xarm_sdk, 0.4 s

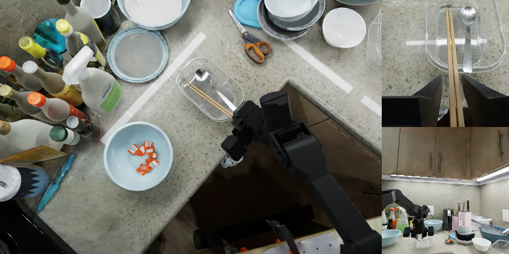R 516 100 84, 50 30 -81, 52 -85 1, 23. Camera 408 259 835, 16 -4 -99, -26 -96 0
arm.set_servo_cartesian([516.0, 99.6, 84.3, 179.5, -35.9, 31.9])
arm.set_gripper_position(232)

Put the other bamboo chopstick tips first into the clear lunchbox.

arm.set_servo_cartesian([512.2, 97.9, 94.8, 179.5, -35.9, 32.0])
arm.set_gripper_position(485)
